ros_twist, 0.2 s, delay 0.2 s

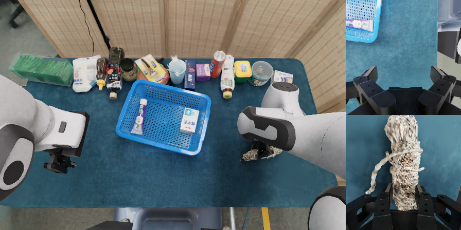R 416 -351 43, -40 -8 -91, -89 -22 41, 33. L 329 250 314, 0 1 -100, -100 0 0, 85. Camera 231 -21 843, 37 3 -93, 7 -100 0

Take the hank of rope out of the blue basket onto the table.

right_twist: {linear: {x: 0.000, y: 0.000, z: 0.002}, angular: {x: 0.00, y: 0.01, z: -0.02}}
right_gripper: {position: 0.056}
left_twist: {linear: {x: 0.000, y: 0.000, z: 0.000}, angular: {x: 0.00, y: 0.00, z: 0.00}}
left_gripper: {position: 0.085}
